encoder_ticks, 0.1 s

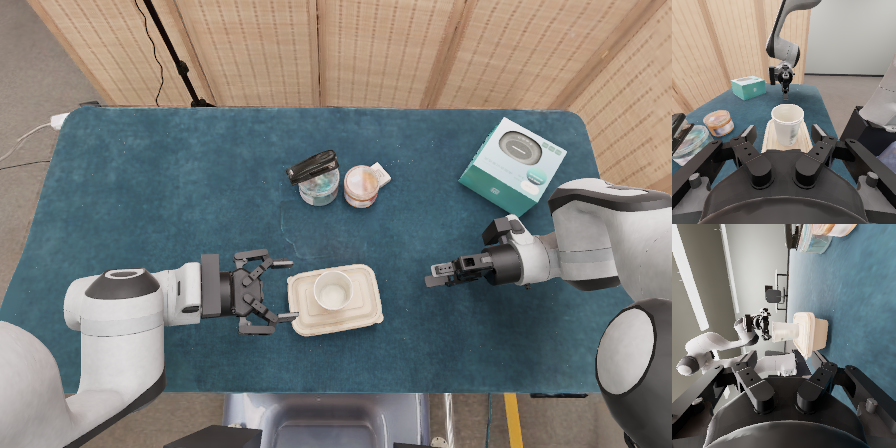R joints -11 33 -9 -122 59 78 -116, 418 -169 139, -24 96 -11, 3 -10 -99, 85. L joints 6 -5 2 -162 -88 111 111, 363 90 173, 22 -91 -34, -97 -24 0, 85. Camera 228 7 853, 37 2 -93, 9 -100 1
1923,2421,1941,655,2720,2939,724,85,2111,1996,2067,204,1049,3310,3313,85

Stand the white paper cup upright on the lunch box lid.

1923,2421,1941,655,2720,2939,724,85,2135,1938,2090,199,1116,3290,3255,85
